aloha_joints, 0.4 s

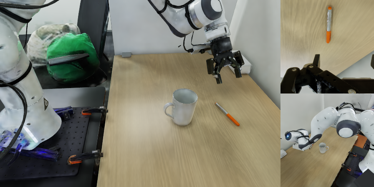R joints 29 47 -12 -84 -38 124 117, 716 112 125, 22 -59 -77, 96 29 4, 89. Camera 333 -452 551, 4 77 -63, 100 -7 -2
[0.508, 0.819, -0.213, -1.469, -0.660, 2.158, 2.042, 1.00]

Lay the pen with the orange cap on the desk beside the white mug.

[0.501, 0.784, -0.195, -1.522, -0.638, 2.159, 2.009, 1.00]
